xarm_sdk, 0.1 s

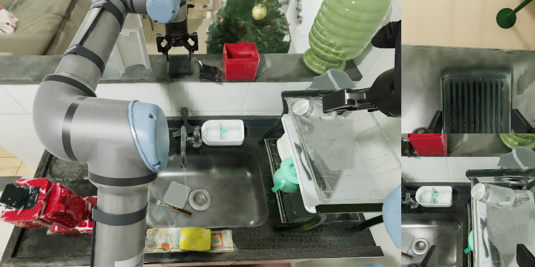R 373 -339 547, 49 -2 -87, -1 -100 2, 88. L 793 27 336, 2 0 -100, 6 -100 0, 79. Camera 83 -30 901, 55 -2 -84, -3 -100 1
right.set_servo_cartesian([373.3, -338.8, 546.6, 178.8, -29.1, 0.3])
right.set_gripper_position(850)
left.set_servo_cartesian([793.3, 26.7, 336.2, 179.8, -0.9, 3.2])
left.set_gripper_position(770)

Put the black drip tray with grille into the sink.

left.set_servo_cartesian([792.7, 25.7, 330.9, 180.1, -0.2, 3.0])
left.set_gripper_position(772)
